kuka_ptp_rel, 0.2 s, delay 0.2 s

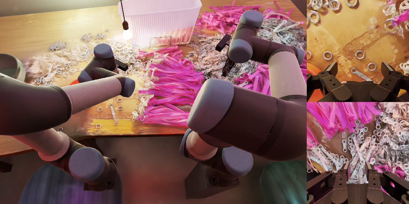R joints -206 -99 119 -110 -90 -77, 418 -337 222, 0 0 -100, 77 -63 0, 30. L joints -206 -89 131 -132 -90 9, 415 223 98, 0 0 -100, -58 -81 0, 85. Camera -172 20 942, 51 0 -86, -3 -100 -2

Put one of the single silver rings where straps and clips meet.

R: GRIP(30.1)
L: PTP_REL {A1 0.11, A2 0.15, A3 -0.05, A4 -0.06, A5 -0.08, A6 0.08}
